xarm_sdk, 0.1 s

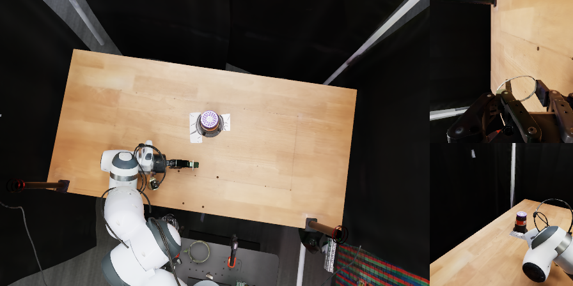R 487 137 78, 15 -95 -27, -4 27 -96, 41. Camera 423 47 1582, 11 2 -99, 18 -98 0
arm.set_servo_cartesian([487.0, 136.9, 78.1, -105.8, 0.2, -171.4])
arm.set_gripper_position(394)

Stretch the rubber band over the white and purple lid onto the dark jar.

arm.set_gripper_position(386)
